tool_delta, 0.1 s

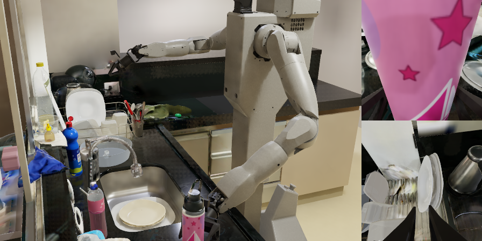R -413 516 2213, -78 56 -28, -27 9 96, 18. L 41 801 1053, -44 9 -89, -90 0 44, 89. Base. Camera 1025, 0 34 94, 100 0 0

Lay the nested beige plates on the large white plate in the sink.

R500500500500500500502 L499503494500500500501 B500500500
